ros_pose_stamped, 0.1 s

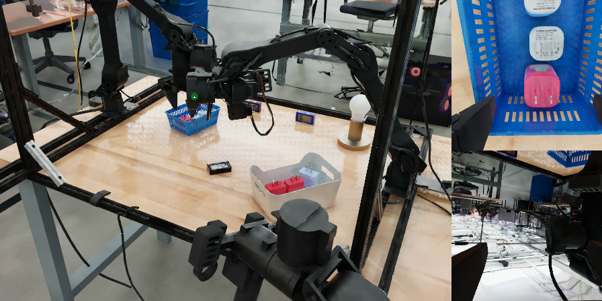R -60 -18 242, 84 48 -27, -52 84 -13, 79. L 41 206 72, 0 0 -100, -28 -96 0, 76. Camera -984 -504 647, 76 41 -50, 48 -88 0
right_pose: {position: {x: -0.0601, y: -0.0178, z: 0.2425}, orientation: {x: -0.254, y: 0.755, z: 0.116, w: 0.593}}
right_gripper: {position: 0.0795}
left_pose: {position: {x: 0.0410, y: 0.2063, z: 0.0719}, orientation: {x: -0.990, y: 0.140, z: -0.002, w: 0.001}}
left_gripper: {position: 0.0758}

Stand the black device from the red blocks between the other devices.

right_pose: {position: {x: -0.0601, y: -0.0178, z: 0.2426}, orientation: {x: -0.254, y: 0.755, z: 0.116, w: 0.593}}
right_gripper: {position: 0.0793}
left_pose: {position: {x: 0.0374, y: 0.1863, z: 0.1098}, orientation: {x: -0.992, y: 0.111, z: -0.002, w: -0.053}}
left_gripper: {position: 0.0798}
